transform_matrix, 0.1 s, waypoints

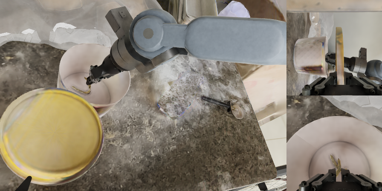R 529 -13 74, 18 16 -97, 44 -90 -6, 10. L 263 163 181, 84 -54 1, 0 0 100, 14. Camera 162 200 708, 41 -46 -79, -21 -89 41
right matrix: 0.879 0.441 0.181 0.529 0.416 -0.895 0.159 -0.013 0.232 -0.064 -0.971 0.074; gripper: 0.010
left matrix: 0.537 -0.004 0.843 0.263 0.843 0.004 -0.537 0.163 -0.001 1.000 0.006 0.181; gripper: 0.014

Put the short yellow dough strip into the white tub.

right matrix: 0.880 0.440 0.180 0.536 0.416 -0.896 0.155 -0.008 0.230 -0.061 -0.971 0.039; gripper: 0.000
left matrix: 0.538 -0.006 0.843 0.263 0.843 0.005 -0.538 0.163 -0.001 1.000 0.007 0.181; gripper: 0.000
